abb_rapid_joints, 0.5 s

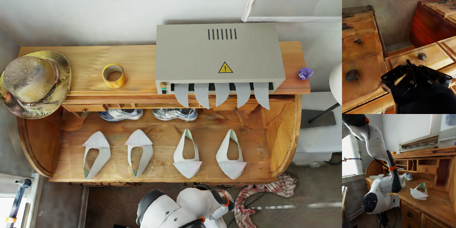R joints -21 50 -20 -125 108 122 -138, 429 -236 53, 61 36 -70, -14 93 34, 0. Camera 335 -145 1435, 34 8 -94, 16 -99 -2
MoveAbsJ [-21.2,49.9,-20.2,-125.5,107.8,121.8,-137.8], vmax, fine, tool0;
g_MoveTo 0.0;

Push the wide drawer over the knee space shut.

MoveAbsJ [-19.1,42.1,-23.5,-132.3,101.7,124.5,-134.6], vmax, fine, tool0;
g_MoveTo 40.0;
